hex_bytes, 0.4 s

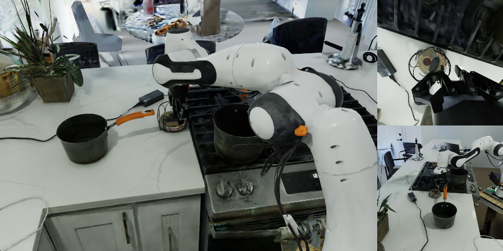R -39 687 947, -2 100 2, 45 3 -89, 39. Camera 762, 0 61 80, 100 0 0

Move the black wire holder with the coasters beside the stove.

7FD7FE88B8008008008C2
